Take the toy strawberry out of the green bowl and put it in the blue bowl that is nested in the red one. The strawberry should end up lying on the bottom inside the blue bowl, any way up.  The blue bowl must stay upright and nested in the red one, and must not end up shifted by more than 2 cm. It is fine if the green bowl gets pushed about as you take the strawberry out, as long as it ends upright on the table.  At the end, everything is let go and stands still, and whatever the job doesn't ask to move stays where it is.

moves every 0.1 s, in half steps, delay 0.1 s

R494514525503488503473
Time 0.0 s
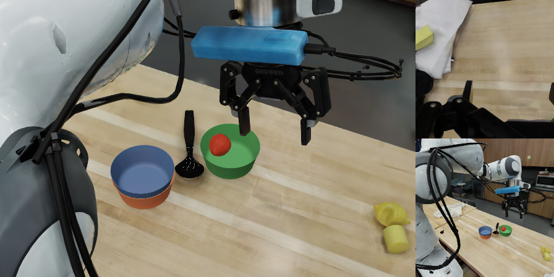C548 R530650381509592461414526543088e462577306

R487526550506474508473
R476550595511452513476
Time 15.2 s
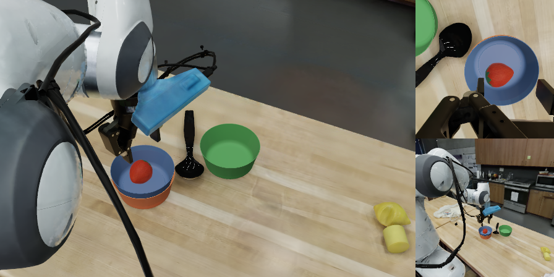C548 R477693416502600500433501426064e458577309

R497506514
R498502514
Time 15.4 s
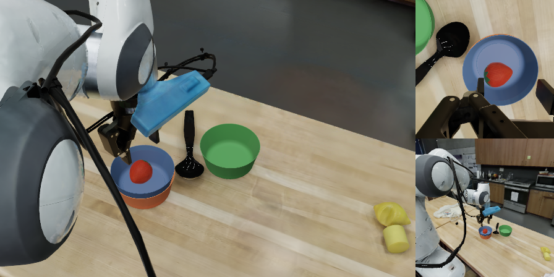C548 R477694416501600499433500426064e458577310

R499500512
R500498508
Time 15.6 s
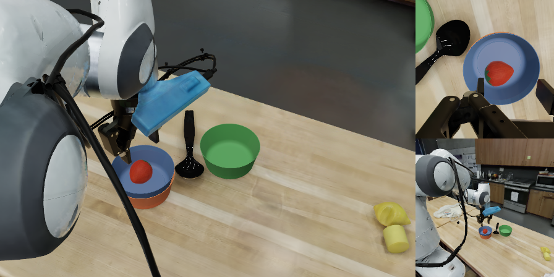C548 R477694417500600499433500426064e458578311

hold
hold
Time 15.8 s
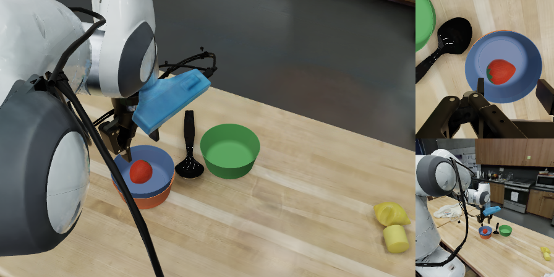C548 R477694418500600500433500426064e459578312

hold
R499498496
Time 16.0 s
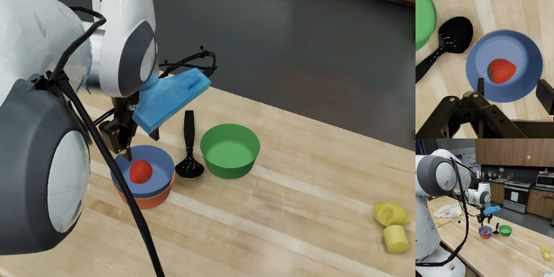C548 R477694418500600500433500425064e459578312

R499498496
R499498496
R499500496
R499500496
R499498496
R501498496
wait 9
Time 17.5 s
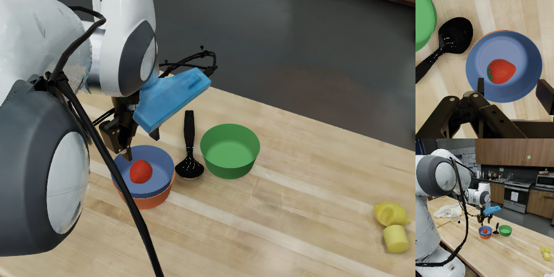C548 R477694418500600500433500425064e459578312

hold
hold
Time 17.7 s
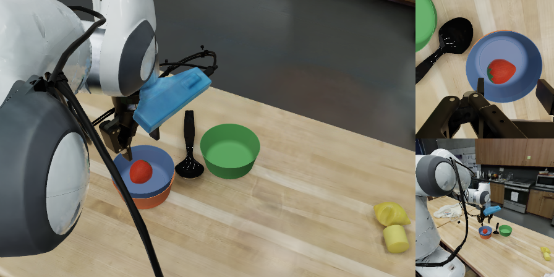C548 R477694418500600500433500425064e459578312

done
